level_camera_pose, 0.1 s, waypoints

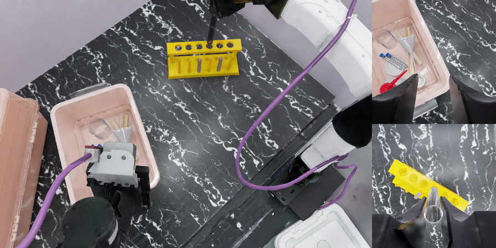R 74 516 470, -41 68 61, 83 0 56, 18. L -103 506 66, 6 51 86, 100 0 -7, 44. Camera 776, 0 95 30, 100 -1 0
R519629367459568561583500556018 L474627267506551586600500493044

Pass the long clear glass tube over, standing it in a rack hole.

R518635369461572558583500556000 L474627266505551586600500494044
